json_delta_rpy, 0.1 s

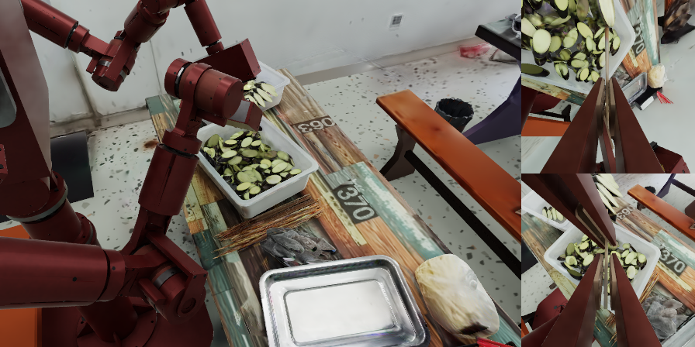R 418 -25 245, 46 47 -75, 71 -70 0, 3. L 442 4 249, 24 -43 -87, 69 -55 47, 2. Camera 207 -660 751, 27 65 -71, 92 -39 -1

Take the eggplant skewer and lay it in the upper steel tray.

{"right": {"grip": 0.01}, "left": {"grip": 0.36}}
